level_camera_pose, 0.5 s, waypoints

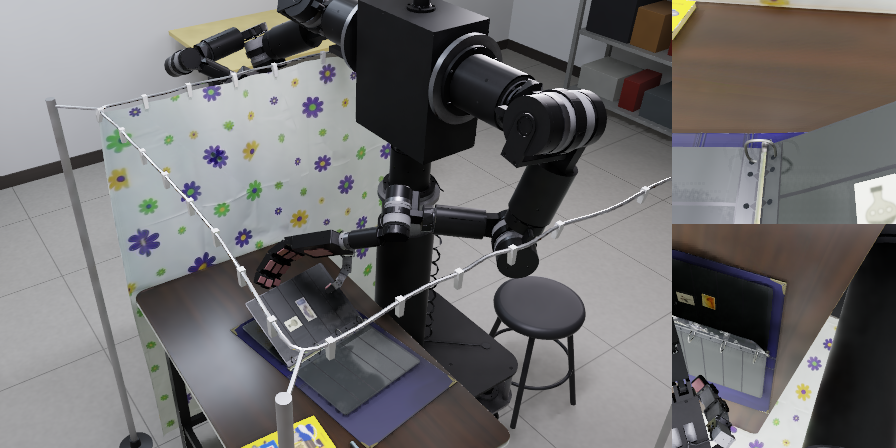R -249 1035 2069, 0 100 3, 97 1 -25, 117, tips -37 85 167, 69 210 227, 65 238 202, 64 257 169. L -60 1230 1479, 1 96 28, 96 -9 28, 117, tips -31 -93 163, 61 -218 211, 48 -243 186, 44 -261 153. Camera 1386, 0 56 83, 100 0 0
R438759767500600503597501475117t500500500i500500500m500500500r500500500 L485808620501596528596491528117t500500500i500500500m500500500r500500500

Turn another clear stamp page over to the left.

Rm501500500 L486802617506595529595485527117
